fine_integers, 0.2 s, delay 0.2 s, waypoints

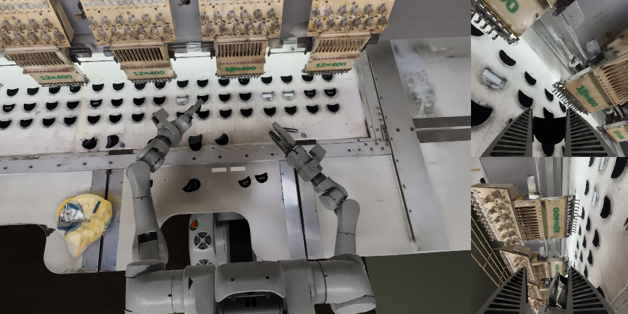R 538 -154 149, 82 58 3, -1 6 -100, 63. L 695 153 100, 82 -45 -36, 1 -61 79, 53. Camera 32 26 1214, 35 -2 -94, -6 -100 0
53800,-15433,14874,-13844,7655,-7113,6321,69504,15252,10036,20244,5252,10445,5276

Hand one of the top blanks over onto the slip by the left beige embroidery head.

53445,-17848,14856,-13781,7662,-7060,6618,71608,16741,9610,21564,4478,11269,4906
